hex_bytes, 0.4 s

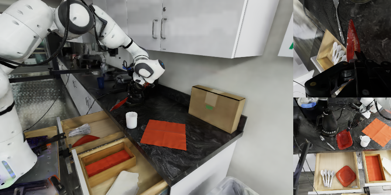R -118 370 942, -61 72 33, 64 69 -32, 2. Camera 511, 1 37 93, 100 -2 0

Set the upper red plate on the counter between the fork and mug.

87AA078BA7F98077F7FF4
